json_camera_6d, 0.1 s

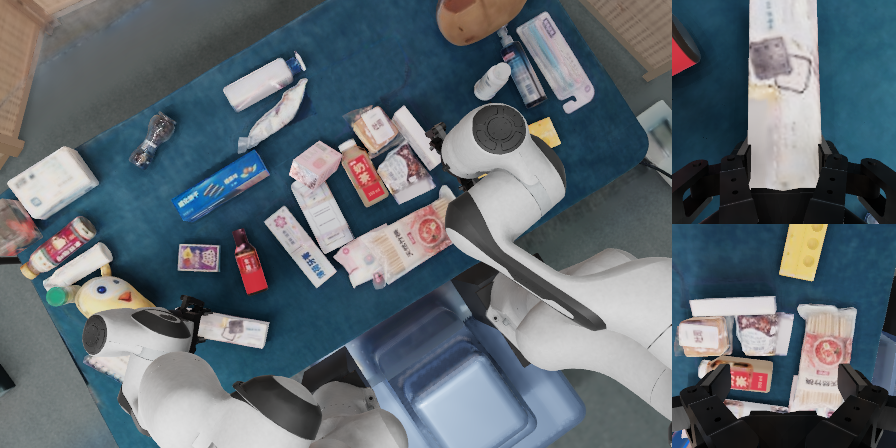R 212 -109 1097, -1 5 100, 58 81 -4, 85. L -298 228 1319, 37 11 92, -17 98 -5, 46. Camera 1367, 0 -5 -100
{"right": {"position": [0.212, -0.109, 1.097], "rotation": [0.812, -0.583, 0.033, 0.584, 0.811, -0.037], "gripper": 0.085}, "left": {"position": [-0.298, 0.228, 1.319], "rotation": [0.913, 0.140, -0.384, -0.171, 0.984, -0.048], "gripper": 0.046}}

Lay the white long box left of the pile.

{"right": {"position": [0.212, -0.108, 1.097], "rotation": [0.812, -0.583, 0.033, 0.584, 0.811, -0.038], "gripper": 0.085}, "left": {"position": [-0.299, 0.228, 1.322], "rotation": [0.913, 0.140, -0.384, -0.171, 0.984, -0.048], "gripper": 0.006}}
